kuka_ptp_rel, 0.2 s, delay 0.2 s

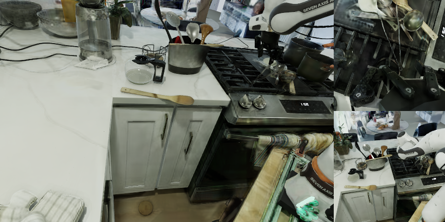R joints -6 -11 -25 -131 -36 124 -79, 390 -343 141, -12 -43 -89, -93 37 -5, 64. Camera 215 635 445, 44 -64 -63, -74 -66 15

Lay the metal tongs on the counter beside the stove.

PTP_REL {A1 -0.38, A2 0.11, A3 -0.28, A4 -0.71, A5 -2.03, A6 1.41, A7 -1.08}
GRIP(63.2)
